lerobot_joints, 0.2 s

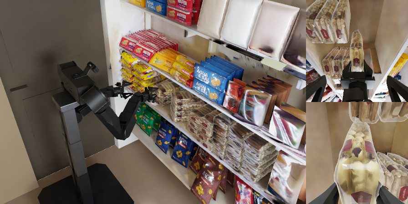R joints -26 -5 33 -81 -100 -16 -38, 691 -2 201, 100 -6 -1, -1 0 -100, 49. L joints -2 -3 -1 116 92 24 -19, 554 142 201, 93 -36 -1, 0 -1 100, 89. Torso joints 40. Base. Camera -364 -1431 1321, 48 67 -56, 81 -58 0
{"right_j1.pos": -25.7, "right_j2.pos": -5.0, "right_j3.pos": 33.1, "right_j4.pos": -81.2, "right_j5.pos": -100.5, "right_j6.pos": -15.5, "right_j7.pos": -38.3, "right_grip.pos": 49, "left_j1.pos": -1.8, "left_j2.pos": -2.7, "left_j3.pos": -1.3, "left_j4.pos": 115.6, "left_j5.pos": 92.1, "left_j6.pos": 23.7, "left_j7.pos": -19.0, "left_grip.pos": 89, "t1.pos": 40.0, "forward.pos": 0.0, "left.pos": 0.0, "turn_left.pos": 0.0}

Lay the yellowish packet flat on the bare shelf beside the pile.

{"right_j1.pos": -25.7, "right_j2.pos": -4.4, "right_j3.pos": 33.1, "right_j4.pos": -81.2, "right_j5.pos": -100.5, "right_j6.pos": -15.5, "right_j7.pos": -36.4, "right_grip.pos": 43, "left_j1.pos": -1.8, "left_j2.pos": -2.7, "left_j3.pos": -1.3, "left_j4.pos": 115.6, "left_j5.pos": 92.1, "left_j6.pos": 23.7, "left_j7.pos": -19.0, "left_grip.pos": 89, "t1.pos": 40.0, "forward.pos": 0.0, "left.pos": 0.0, "turn_left.pos": 0.0}
